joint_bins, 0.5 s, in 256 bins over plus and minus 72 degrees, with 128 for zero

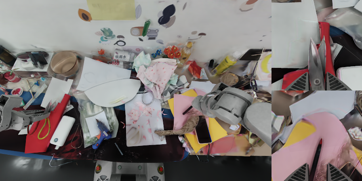R joints 26 -48 -114 -74 160 -21 -62, 657 -349 93, 28 -19 -94, -57 -82 0, 29. L joints -23 72 103 -82 -80 57 -15, 593 428 91, 35 -15 -93, -30 -95 4, 26. Camera 459 -28 743, 39 0 -92, 3 -100 1

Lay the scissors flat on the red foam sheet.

128 128 128 128 128 128 128 65 129 128 128 130 129 127 126 0
